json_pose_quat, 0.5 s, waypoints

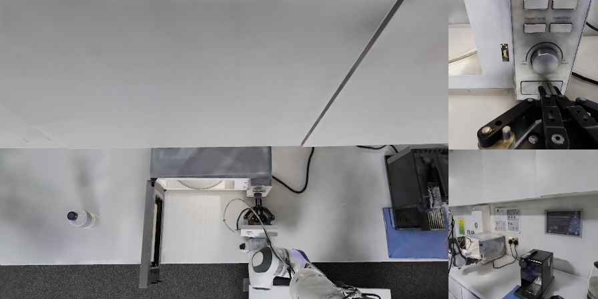R 493 275 53, 95 2 -30, 2 -100 0, 0. Camera 270 402 1532, 28 1 -96, 3 -100 0
{"arm": {"position": [0.493, 0.275, 0.053], "rotation": [0.006, -0.807, -0.010, -0.591], "gripper": 0.000}}

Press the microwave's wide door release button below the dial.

{"arm": {"position": [0.513, 0.280, 0.045], "rotation": [0.009, -0.809, -0.006, -0.587]}}
